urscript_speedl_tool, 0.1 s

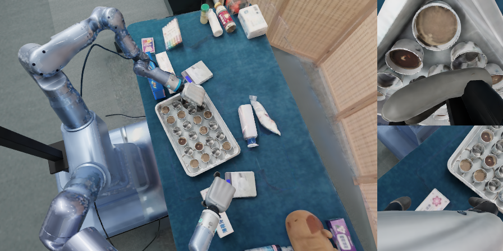R 78 908 45, -33 93 16, 43 0 90, 94, tips -15 77 132, -23 158 140, -31 77 83, -45 60 77, -63 68 61. L 13 1034 417, -12 91 -41, 96 0 -29, 39, tips 13 93 120, 28 129 139, 32 74 89, 50 64 80, 65 80 68. Camera 1062, 0 95 31, 100 0 0

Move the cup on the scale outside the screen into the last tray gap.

speedl(in_tool([0.000, 0.000, 0.000, 0.00, 0.00, 0.00]), a=5) # right
rq_move(11) # right
set_thumb([0.000, 0.000, 0.000]) # right
set_index([0.000, 0.000, 0.000]) # right
set_middle([0.000, 0.000, 0.000]) # right
set_ring([0.000, 0.000, 0.000]) # right
set_little([0.000, 0.000, 0.000]) # right
speedl(in_tool([-0.006, -0.003, 0.001, 0.02, 0.02, -0.02]), a=5) # left
rq_move(116) # left
set_thumb([0.000, 0.000, 0.000]) # left
set_index([0.000, 0.000, 0.000]) # left
set_middle([0.000, 0.000, 0.000]) # left
set_ring([0.000, 0.000, 0.000]) # left
set_little([0.000, 0.000, 0.000]) # left
